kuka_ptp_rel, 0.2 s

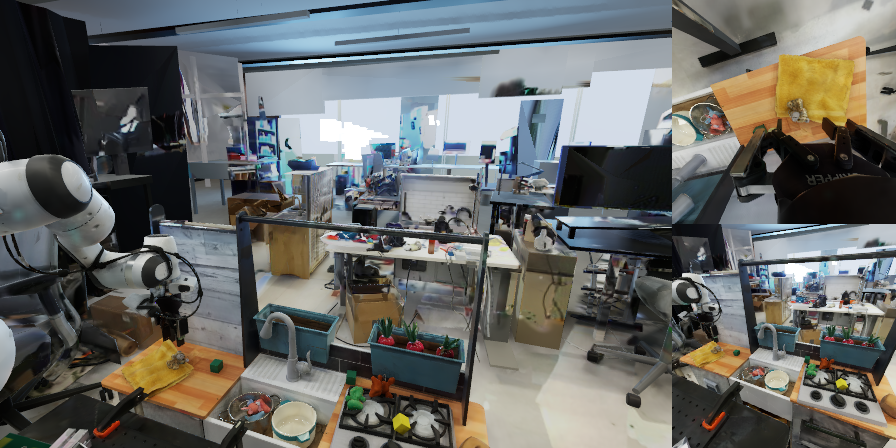R joints 43 57 -17 -88 21 140 29, 596 328 223, -3 -2 -100, 20 98 -2, 74. Camera -38 -477 840, 90 36 -26, 37 -93 0

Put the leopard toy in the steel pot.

PTP_REL {A1 -1.42, A2 3.77, A3 1.56, A4 2.97, A5 -0.98, A6 1.32, A7 -3.16}
GRIP(74.5)
